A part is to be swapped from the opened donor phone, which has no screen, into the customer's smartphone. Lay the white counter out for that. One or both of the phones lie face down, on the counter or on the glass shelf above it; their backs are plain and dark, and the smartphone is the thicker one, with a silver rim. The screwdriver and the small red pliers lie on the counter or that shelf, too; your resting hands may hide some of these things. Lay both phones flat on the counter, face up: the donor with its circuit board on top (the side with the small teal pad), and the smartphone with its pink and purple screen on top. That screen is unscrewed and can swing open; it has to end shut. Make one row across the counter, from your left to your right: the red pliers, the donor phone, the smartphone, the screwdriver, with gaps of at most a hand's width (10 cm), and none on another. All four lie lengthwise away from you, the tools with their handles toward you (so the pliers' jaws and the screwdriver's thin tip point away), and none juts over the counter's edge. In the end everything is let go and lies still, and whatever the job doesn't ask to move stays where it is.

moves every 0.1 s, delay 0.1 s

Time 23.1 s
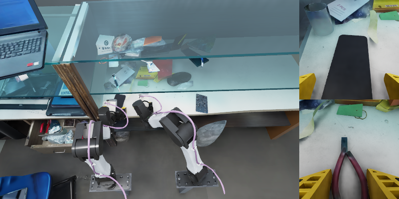C557 R484738396492553584600500509046 L441734388509545589600499491093

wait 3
R500499500500500500524
R500499500500500500524
R499499500500500500516
hold
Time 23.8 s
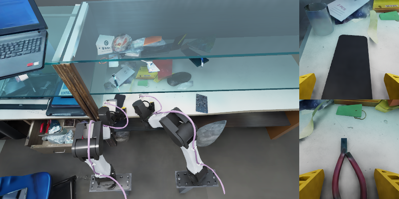C557 R484737396493553584600499509068 L441734388509545589600499491093

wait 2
R500494500
R500489499502500500500
R500483498503500500500
R501478498504501500500
R501475498504501500500
R501476497504500500500
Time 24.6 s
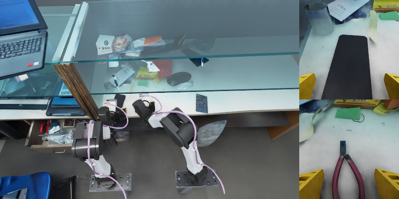C557 R485735396494551586600500507069 L441734388509545589600499491093

R501481495503500499500
R500487495
R500488494501499498500
R500489493501498498500
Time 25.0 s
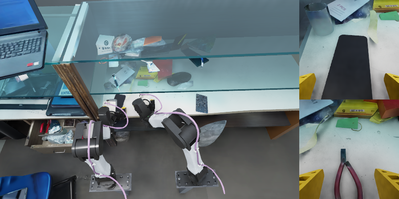C557 R485730396494548587600501506069 L441734388509545589600499491093

R499486493
R500488493
R500492493500498498500
R501497493499498497500
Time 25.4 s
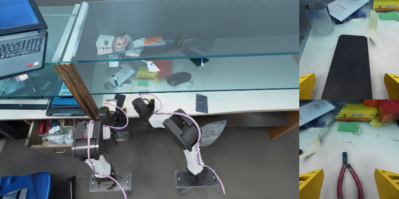C557 R484727396493546588600502506069 L441734388509545589600499491093

R502499493499498497500
R502499493499498497500
R502499493499498497500
R502500493499498497500
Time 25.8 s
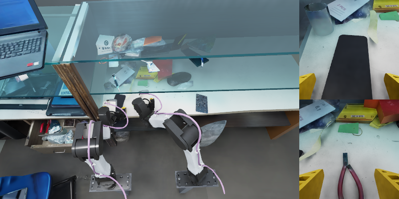C557 R484726396493546589600502507069 L441734388509545589600499491093

R502503494498498497500
R502505496498499497500
R501505498
R500503499
